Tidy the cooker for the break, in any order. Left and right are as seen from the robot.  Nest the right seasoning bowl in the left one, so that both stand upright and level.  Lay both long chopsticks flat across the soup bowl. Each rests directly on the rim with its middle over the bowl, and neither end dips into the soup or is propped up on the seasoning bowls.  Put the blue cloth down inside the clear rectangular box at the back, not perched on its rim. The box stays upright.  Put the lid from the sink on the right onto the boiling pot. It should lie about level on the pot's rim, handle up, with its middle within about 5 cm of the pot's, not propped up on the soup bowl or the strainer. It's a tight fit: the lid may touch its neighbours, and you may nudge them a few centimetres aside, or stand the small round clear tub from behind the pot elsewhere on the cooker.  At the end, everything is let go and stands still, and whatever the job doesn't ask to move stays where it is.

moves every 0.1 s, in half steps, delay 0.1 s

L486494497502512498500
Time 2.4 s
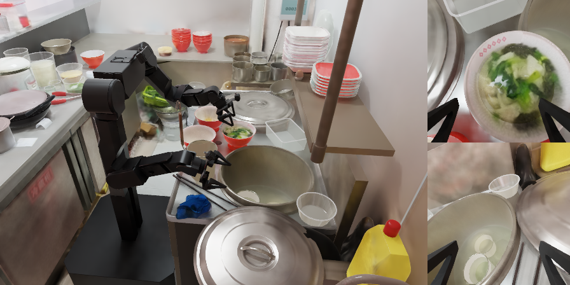C534 R515689472594533490479530407099e400706486 L525693585559580490486498401099e450680644

L469492493506524497500
L445482494509540493490
L429480493513552493490e474436583
L419476496515556490487e475420589
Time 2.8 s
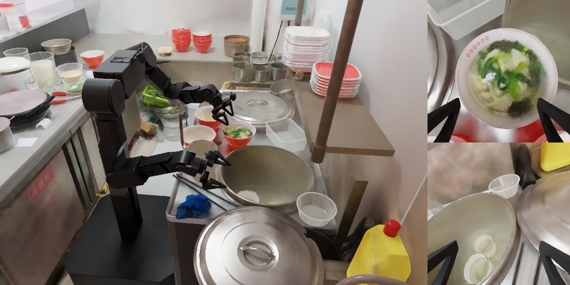C534 R515689472594533490479530407099e400706486 L519690581559578480465502406092e448676650

L417474494517562488493
L416478488515560488488
L413490491517560492492
L412496489516560494489
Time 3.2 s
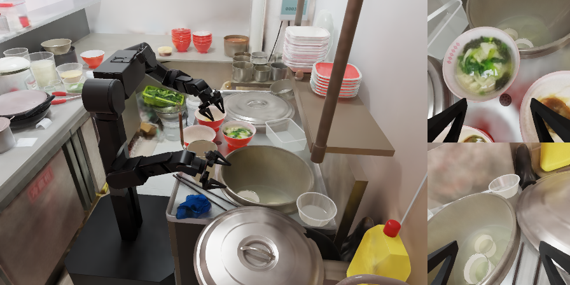C534 R515689472594533490479530407099e400706486 L504684578554575462430516431076e443661665

L419498494515558490493
L417504492515560492489
L415508493517558492493
L421504494515558490489
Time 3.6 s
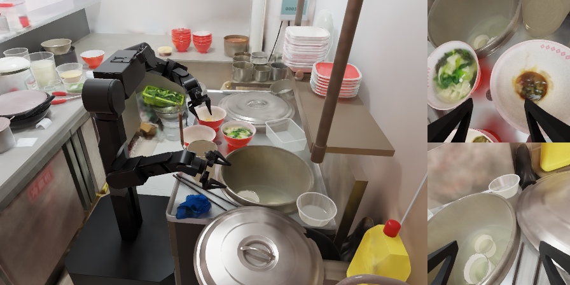C534 R515689472594533490479530407099e400706486 L487684575539576448408527470061e440649673

L423502492515560488492
L431502495515554488489
L431502491513554491494
L443502492511546491493
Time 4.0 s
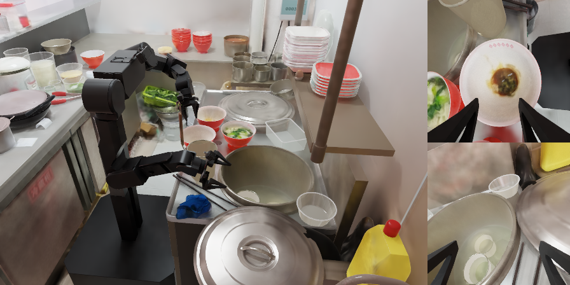C534 R515689472594533490479530407099e400706486 L470685572520579442407534513047e440643674

L455500492509536491500
L467500493505528493495
L477498490502520496500
L491500493502510496500
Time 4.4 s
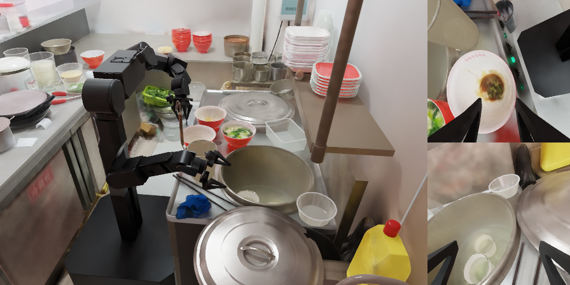C534 R515689472594533490479530407099e400706486 L462685572510581443415537537040e443642674

L497500494
L498500496
L500500496
hold
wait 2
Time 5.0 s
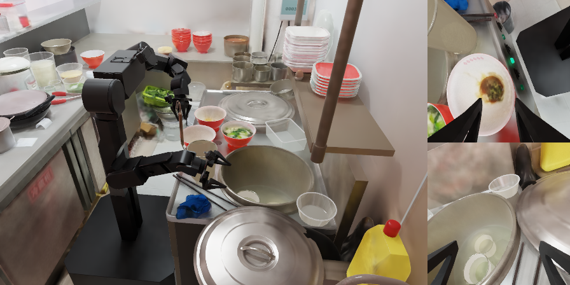C534 R515689472594533490479530407099e400706486 L461685571509581443416537540040e444643673

hold
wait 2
L498522502
L498544504
L490566505501498508500
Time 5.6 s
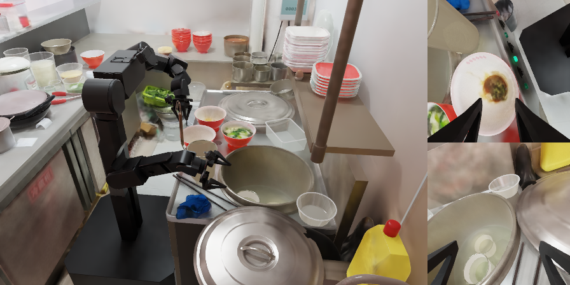C534 R515689472594533490479530407099e400706486 L462686571512581442418541541040e443644673

L495576507501496508500
L496570504501496508500
L495560507503496508500
L496546504
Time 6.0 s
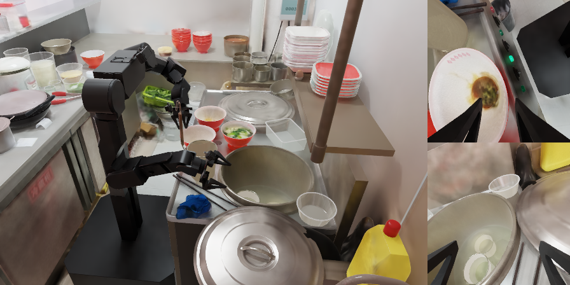C534 R515689472594533490479530407099e400706486 L461698571511581442418540541040e440649672

L494540505503498506500
L496524504
L498514504
L496510504
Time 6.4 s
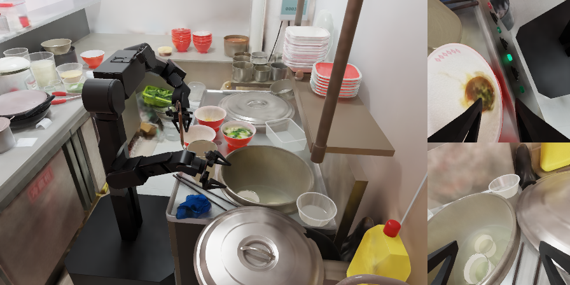C534 R515689472594533490479530407099e400706486 L461703571510581442418540541040e440651671

L498508504
L496508504500498504460
L496508504500498504460
L496508504500498502475
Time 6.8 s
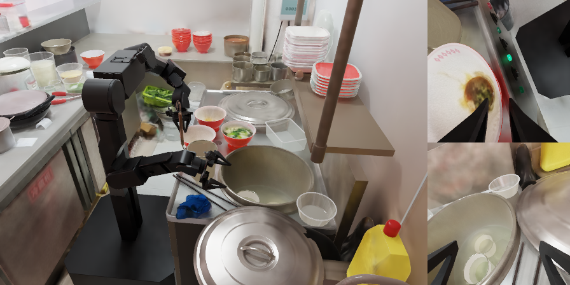C534 R515689472594533490479530407099e400706486 L461703571510581442417539541014e440651671

L500504504
L500504504
L500504504
L500502504
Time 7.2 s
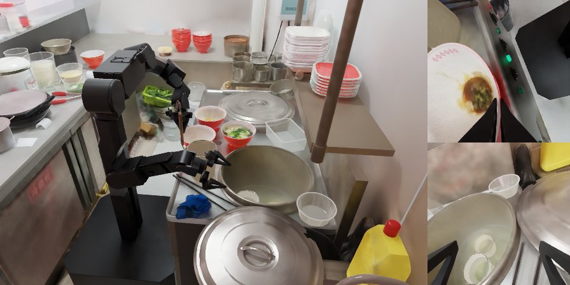C534 R515689472594533490479530407099e400706486 L461703571510581442417539540004e439651672

L500502504
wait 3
L500476502
L500452502
L503416506
L505390508497502494496
L503374512497500490496
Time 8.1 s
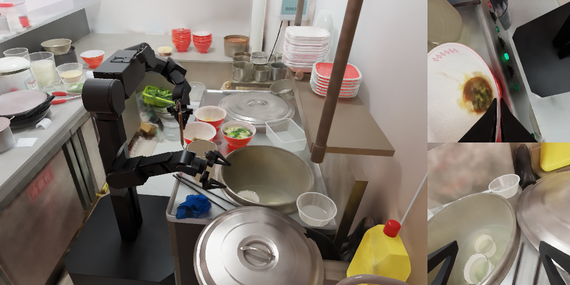C534 R515689472594533490479530407099e400706486 L461697573507583445414533538004e440647673

L514376521497496488496
L518396540499492488496
L522414554499488488496
L524448580501480490497
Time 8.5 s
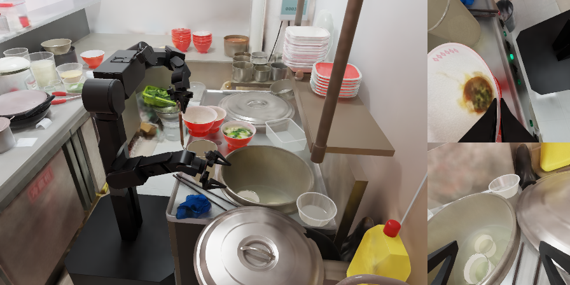C534 R515689472594533490479530407099e400706486 L463677579511582443412534533004e437628678

L530470597503474490496
L524498618508470497496
L526504618506470499496
L527508608508470501496
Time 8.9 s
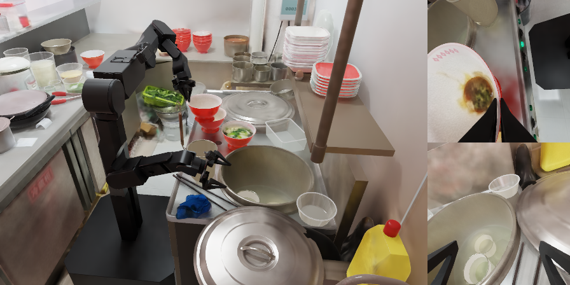C534 R515689472594533490479530407099e400706486 L469672597525579444409539516004e423598681

L523508592506476499496
L516500559500484498497
L512498543502488498497
L510492519502494496497
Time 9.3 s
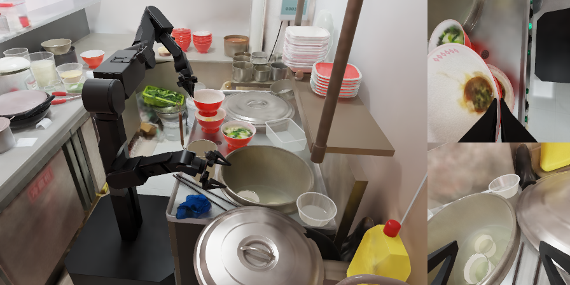C534 R515689472594533490479530407099e400706486 L472675613531581451407537502004e419582677

L505492506
L504488498
L502488496
L504488496
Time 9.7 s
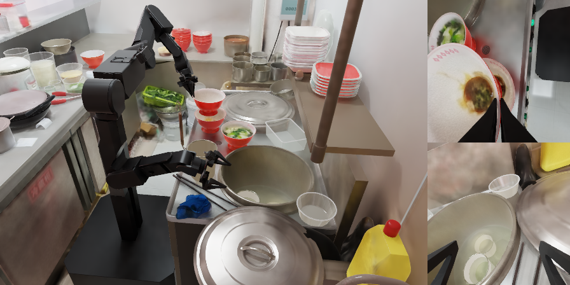C534 R515689472594533490479530407099e400706486 L473675615532581452407537501004e419581677

L504488496
L504490496
L506490497
L502492498
L500496496
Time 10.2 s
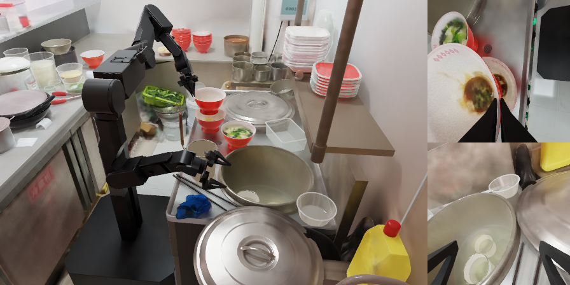C534 R515689472594533490479530407099e400706486 L473674616534581452408539501004e418581677

L500498496
L500498496
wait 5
L500526498
L498552498
L493578495
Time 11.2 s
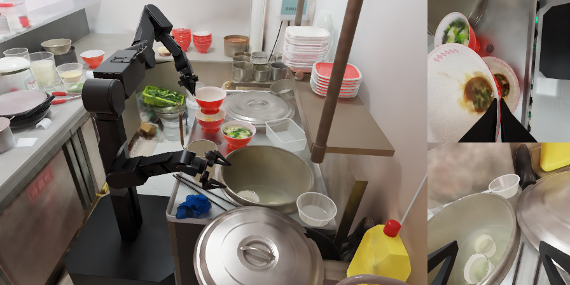C534 R515689472594533490479530407099e400706486 L475675616536581453409542502004e419582677

L487594495496500504497
L492584503
L492570505499496506497
L494554505
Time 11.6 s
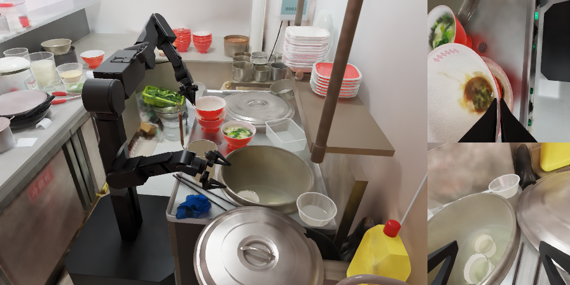C534 R515689472594533490479530407099e400706486 L474688614536580452409542502004e425593680

L494548505
L492544503
L494542503
L494532501
